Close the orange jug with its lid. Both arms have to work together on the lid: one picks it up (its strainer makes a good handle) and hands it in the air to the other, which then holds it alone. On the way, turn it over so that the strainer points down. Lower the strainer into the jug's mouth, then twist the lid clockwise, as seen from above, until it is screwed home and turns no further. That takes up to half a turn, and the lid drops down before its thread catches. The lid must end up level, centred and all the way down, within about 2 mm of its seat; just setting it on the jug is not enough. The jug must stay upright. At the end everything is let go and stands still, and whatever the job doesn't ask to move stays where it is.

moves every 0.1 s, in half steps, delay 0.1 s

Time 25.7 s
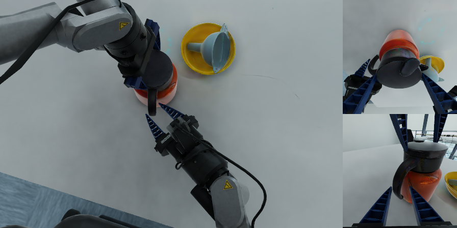C579 R489753305436529571575500567040e541715190 L490733326524597492530501595100e420647296

R509494482e520494485
R523490474e526490475 L496484501
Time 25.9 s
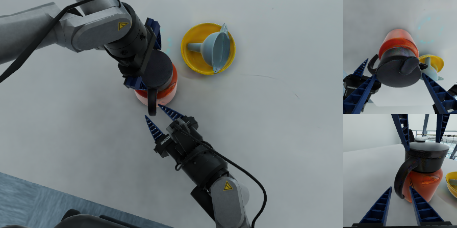C579 R490752303436529571574500567040e543715189 L490733326524597492530501595101e420647296

R527488466 L490466503
R531488465 L487442506
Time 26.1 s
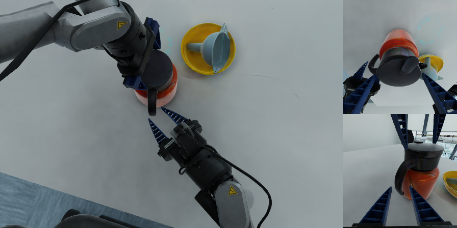C579 R493751300436529571574500567040e545714186 L489730327524597492530501595101e419645296

R531488465 L483430507
R525490471 L487436506
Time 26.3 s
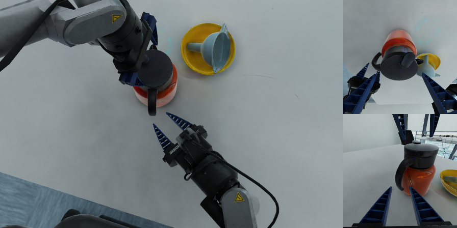C579 R496750297436529571574500567040e547713183 L487723327524597492530501595101e417642296

R518492478 L489448506
R509494489 L494472502
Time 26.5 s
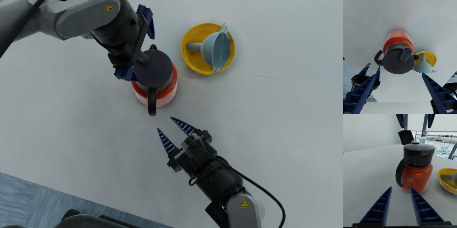C579 R498749294436529571574500567040e548712180 L486718328524597492530501595101e416640295

R503498497 L498492501
hold
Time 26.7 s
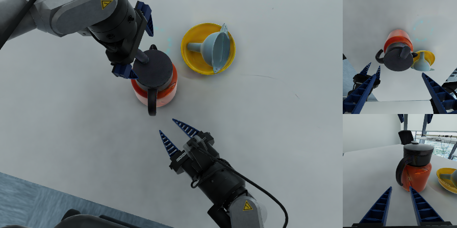C579 R498749294436529571574500567040e548712180 L486717328524597492530500595101e416639295

hold
hold
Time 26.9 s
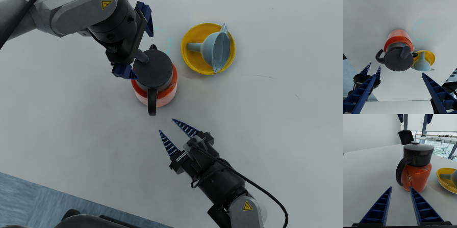C579 R498749294436529571574500567040e548712180 L486717328524597492530501595101e416639295

hold
hold
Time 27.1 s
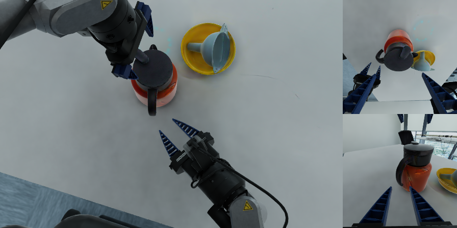C579 R498749294436529571574500567040e548712180 L486717328524597492530500595101e415639295

hold
hold
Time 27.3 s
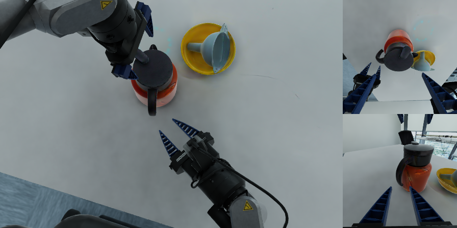C579 R498748294436529571574500567040e548712180 L486717328524597492530500595101e415639295

hold
hold
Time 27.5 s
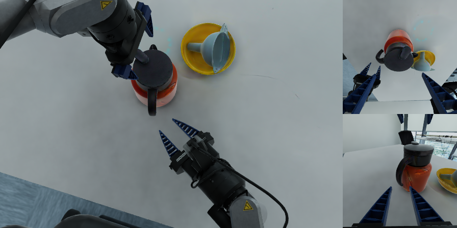C579 R498748294436529571574500567040e548712180 L486717328524597492530500595101e415639295

hold
hold
